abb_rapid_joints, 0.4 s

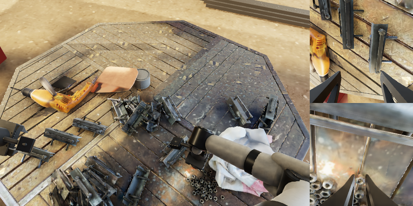R joints -46 43 -64 -98 19 67 -34, 414 -192 14, -1 0 -100, 86 -50 -1, 15. L joints -79 69 -96 -71 -2 -25 -25, 445 420 172, 43 -15 -89, -85 28 -45, 53. Camera 6 -22 879, 64 -2 -77, -3 -100 0
T_ROB_R: MoveAbsJ [-45.6,42.6,-64.4,-97.7,18.5,66.9,-34.4], vmax, fine, tool0;
T_ROB_R: g_MoveTo 14.8;
T_ROB_L: MoveAbsJ [-79.0,68.5,-96.3,-70.7,-2.4,-25.3,-25.2], vmax, fine, tool0;
T_ROB_L: g_MoveTo 53.2;

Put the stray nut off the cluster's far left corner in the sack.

T_ROB_R: MoveAbsJ [-45.5,42.9,-64.1,-98.1,18.8,67.2,-33.8], vmax, fine, tool0;
T_ROB_R: g_MoveTo 0.0;
T_ROB_L: g_MoveTo 53.7;
